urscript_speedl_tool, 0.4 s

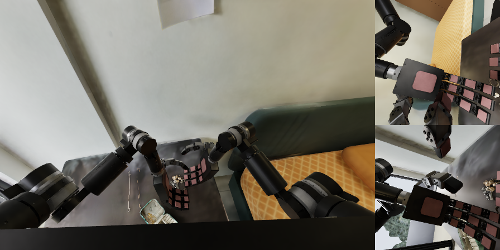R -20 715 431, -52 36 77, -37 72 -59, 117, tips -37 84 168, 72 208 224, 68 235 199, 65 256 169. L 3 742 358, 36 58 73, -47 -57 68, 117, tips -34 -91 164, 57 -218 212, 51 -241 183, 49 -259 151. Base. Camera 924, 0 73 69, 100 -1 0

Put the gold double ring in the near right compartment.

speedl(in_tool([-0.030, 0.041, -0.030, 0.00, 0.00, 0.00]), a=5) # right
rq_move(0) # right
set_thumb([0.000, 0.000, 0.000]) # right
set_index([0.000, 0.000, 0.000]) # right
set_middle([0.000, 0.000, 0.000]) # right
set_ring([-0.003, 0.002, 0.002]) # right
speedl(in_tool([0.022, -0.028, -0.047, 0.00, 0.00, 0.00]), a=5) # left
rq_move(9) # left
set_thumb([0.000, 0.000, 0.000]) # left
set_index([0.003, -0.001, 0.000]) # left
set_middle([0.000, 0.000, 0.000]) # left
set_ring([0.000, 0.000, 0.000]) # left
set_base([0.000, 0.000, 0.000])
